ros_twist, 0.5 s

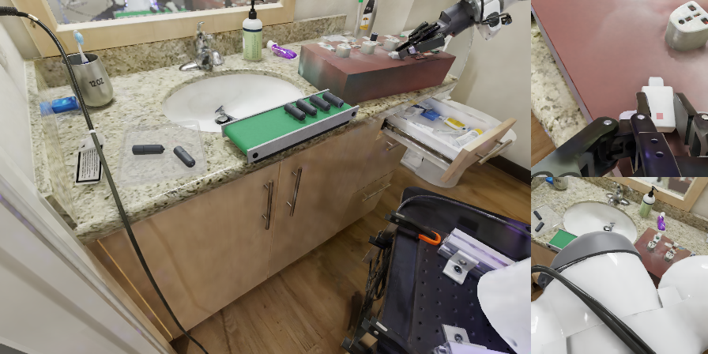R 566 310 111, -29 71 -64, 93 37 -1, 23. Camera -309 314 354, 65 30 -70, 45 -89 4

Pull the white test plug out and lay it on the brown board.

twist: {linear: {x: 0.001, y: 0.001, z: -0.003}, angular: {x: 0.01, y: 0.01, z: 0.00}}
gripper: {position: 0.044}
